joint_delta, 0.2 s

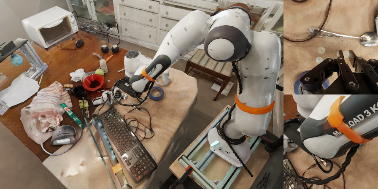R joints 18 24 1 -124 -4 150 102, 537 183 57, 2 -1 -100, 98 17 1, 16. Camera 37 560 888, 45 -40 -80, -66 -75 0

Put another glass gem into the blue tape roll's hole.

R455418503408514501427484
